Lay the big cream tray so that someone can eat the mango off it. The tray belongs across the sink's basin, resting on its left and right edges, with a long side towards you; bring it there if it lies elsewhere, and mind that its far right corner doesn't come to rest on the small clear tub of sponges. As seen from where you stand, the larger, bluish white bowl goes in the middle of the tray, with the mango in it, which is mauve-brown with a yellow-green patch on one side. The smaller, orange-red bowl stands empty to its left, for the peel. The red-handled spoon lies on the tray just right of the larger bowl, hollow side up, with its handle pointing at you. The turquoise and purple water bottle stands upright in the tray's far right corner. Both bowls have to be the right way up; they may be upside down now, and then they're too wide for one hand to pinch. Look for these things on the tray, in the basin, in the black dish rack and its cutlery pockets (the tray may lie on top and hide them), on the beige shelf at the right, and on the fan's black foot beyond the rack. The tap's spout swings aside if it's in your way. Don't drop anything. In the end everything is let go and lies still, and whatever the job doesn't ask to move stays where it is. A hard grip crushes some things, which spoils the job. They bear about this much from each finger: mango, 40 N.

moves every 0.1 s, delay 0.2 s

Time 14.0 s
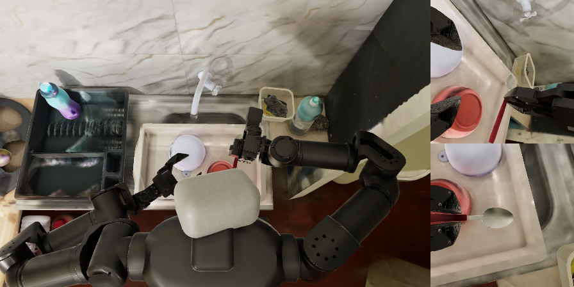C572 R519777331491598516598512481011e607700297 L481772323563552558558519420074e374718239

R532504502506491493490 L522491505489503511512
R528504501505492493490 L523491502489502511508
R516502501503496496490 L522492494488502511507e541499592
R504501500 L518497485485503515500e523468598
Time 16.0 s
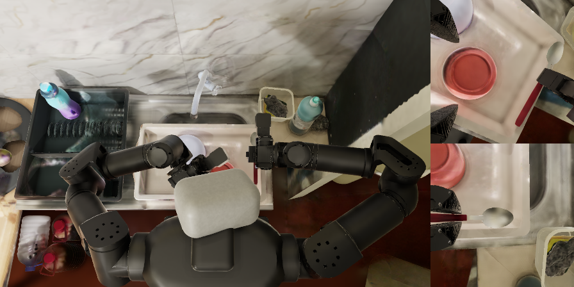C572 R535779332501596526600499498011e614692291 L499779314537590521549500413092e402725297

hold
L505510503
L510518506
L507514503
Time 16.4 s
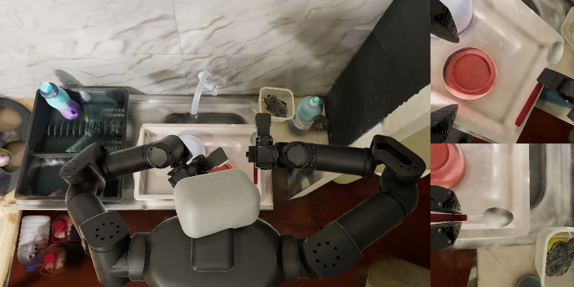C572 R534779332501596526600499498011e613692291 L499780314537590521549501413092e402726297

L505510501
L505511503499500500500
L506512503e505500503
L505511503e503499503
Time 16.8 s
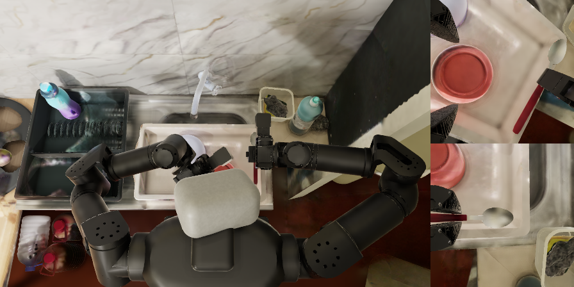C572 R534779332501596526600499498011e613692291 L502786316537590521549500413092e405729296

L502505502
L502505501
L503506502
L503506501
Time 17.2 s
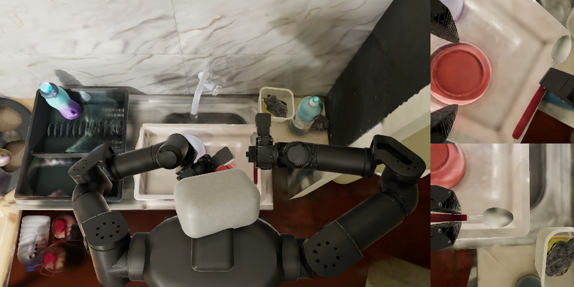C572 R534779332501596526600499498011e613692291 L504789317537591520549500413092e406729297

L502506500
L502507501
L502507501
L502504500500500500476e501497503
